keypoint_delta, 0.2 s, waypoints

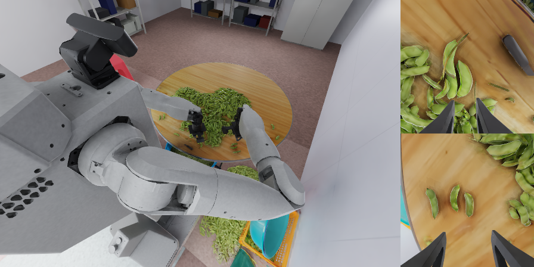R 229 808 573, -1 100 -2, -21 1 98, 50. L -19 850 604, 0 100 0, -97 0 -22, 23. Camera 906, 0 80 59, 100 0 0

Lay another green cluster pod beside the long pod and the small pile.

R499498500500501499498499508 L500503499496500499505500500
